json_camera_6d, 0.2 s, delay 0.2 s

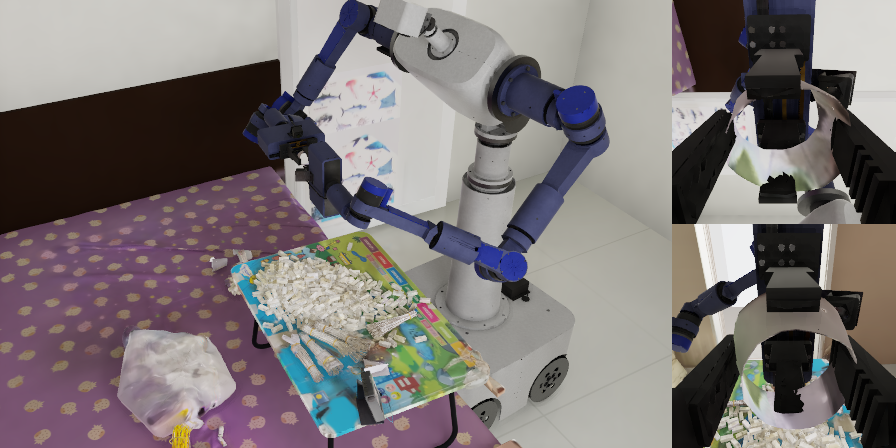R -70 -157 1723, 40 52 -76, -92 23 -33, 39. L -67 -155 1714, -40 -51 76, 0 -83 -56, 41. Camera 1452, 0 -83 -56
{"right": {"position": [-0.070, -0.157, 1.723], "rotation": [-0.004, -0.824, -0.567, -0.916, 0.231, -0.329], "gripper": 0.039}, "left": {"position": [-0.067, -0.155, 1.714], "rotation": [-0.916, 0.224, -0.333, 0.001, -0.829, -0.560], "gripper": 0.041}}

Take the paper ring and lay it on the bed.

{"right": {"position": [-0.070, -0.158, 1.722], "rotation": [-0.006, -0.825, -0.566, -0.916, 0.231, -0.328], "gripper": 0.000}, "left": {"position": [-0.067, -0.155, 1.714], "rotation": [-0.916, 0.224, -0.333, 0.001, -0.829, -0.560], "gripper": 0.066}}
